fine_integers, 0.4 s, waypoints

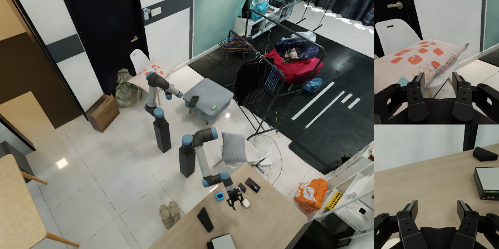R -164 -1068 908, -22 -83 -51, -95 31 -10, 60. L 389 633 700, 46 85 -25, 85 -50 -17, 43. Camera -817 -1176 2728, 39 45 -80, 75 -66 0
-16399,-106815,90776,12556,-18344,8289,6028,38850,63281,69972,-18309,-8895,-12823,4281

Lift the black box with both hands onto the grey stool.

-33961,-101182,91302,12562,-19678,5988,6042,38860,63280,69982,-18311,-8896,-12829,4272
